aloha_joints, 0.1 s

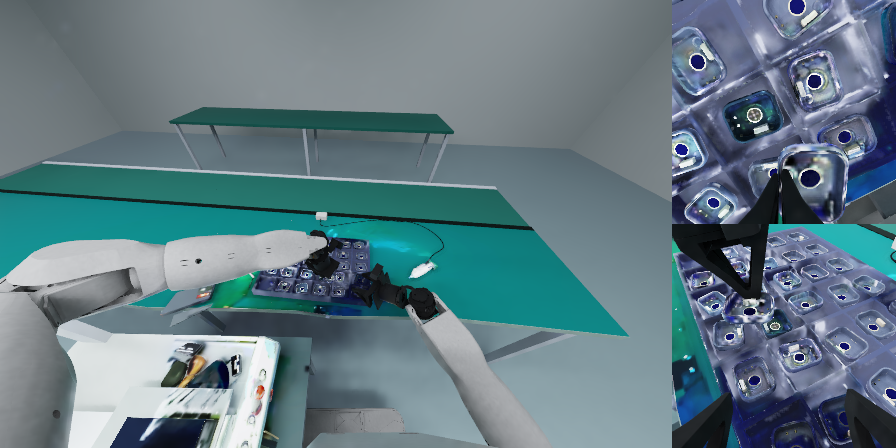R joints 7 -22 18 113 -6 -28 35, 489 -28 99, 52 76 -39, 82 -57 -1, 66. L joints 76 45 -101 -105 123 50 -46, 530 95 92, 13 -11 -99, -56 -83 2, 2. Torso joints -301. Base. Camera 158 59 715, 72 0 -70, 0 -100 0
[1.334, 0.788, -1.771, -1.831, 2.152, 0.881, -0.798, 0.03, 0.124, -0.392, 0.317, 1.978, -0.103, -0.496, 0.604, 0.74, -0.301, 0.000, 0.000, 0.000]

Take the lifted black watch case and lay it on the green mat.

[1.334, 0.767, -1.769, -1.825, 2.200, 0.850, -0.852, 0.00, 0.100, -0.392, 0.328, 1.963, -0.103, -0.495, 0.617, 0.75, -0.301, 0.000, 0.000, -0.001]
